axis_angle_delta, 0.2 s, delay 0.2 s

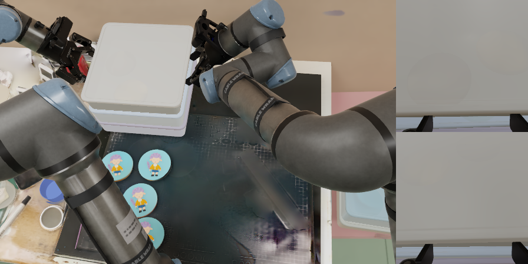R 690 130 156, 5 69 -72, 100 -8 0, 87. L 691 400 157, -4 -68 -73, -100 8 -1, 87. Camera 13 -7 987, 49 10 -86, 6 -99 -8

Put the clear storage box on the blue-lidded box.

right position: -0.1 0.3 -0.3; rotation: 0.73 -0.04 0.69 0.3; gripper: 8.8
left position: -0.1 -0.2 -0.4; rotation: -0.76 0.59 -0.27 0.4; gripper: 8.7
